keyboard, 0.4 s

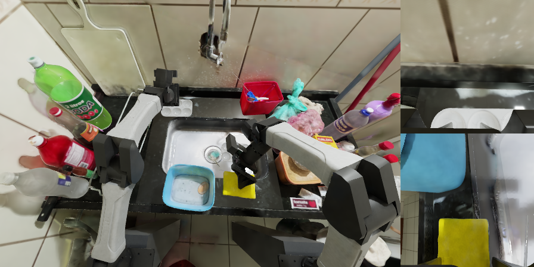R 157 603 105, -54 71 -45, 10 58 80, 73. L -142 599 477, 1 73 69, 100 0 -2, 40. Camera 625, 0 89 45, 100 0 0

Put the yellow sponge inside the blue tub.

R> a1 f6 s6
